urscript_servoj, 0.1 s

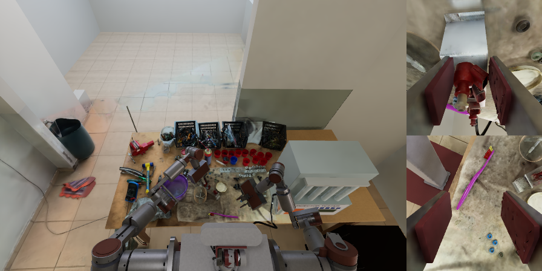R joints 139 -76 -112 -101 69 123 -57, 347 -153 200, -10 45 -89, 92 39 10, 40. L joints -138 -105 132 -43 -48 91 -88, 535 59 60, -29 -33 -90, 75 -67 0, 28. Camera -76 77 1323, 64 0 -77, 1 -100 1
servoj([2.4209, -1.3351, -1.9515, -1.7645, 1.2110, 2.1394, -1.0000]) # right
rq_move(133) # right
servoj([-2.4108, -1.8351, 2.3091, -0.7563, -0.8382, 1.5813, -1.5317]) # left
rq_move(170) # left

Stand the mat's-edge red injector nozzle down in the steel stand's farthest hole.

servoj([2.4169, -1.3343, -1.9536, -1.7617, 1.2123, 2.1374, -1.0050]) # right
rq_move(137) # right
servoj([-2.4108, -1.8351, 2.3081, -0.7563, -0.8372, 1.5813, -1.5317]) # left
rq_move(255) # left
